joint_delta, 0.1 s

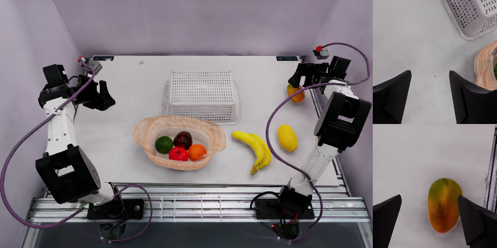R joints -25 117 85 -6 -34 -12, 521 -443 117, 83 24 -51, 18 -97 -16, 82. L joints 23 80 72 -44 43 30, 346 339 220, 68 -45 -58, -45 -88 16, 59. Camera -204 30 933, 52 2 -85, 0 -100 -2

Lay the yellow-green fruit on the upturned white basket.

R484501497514521495502 L527472517489457542501
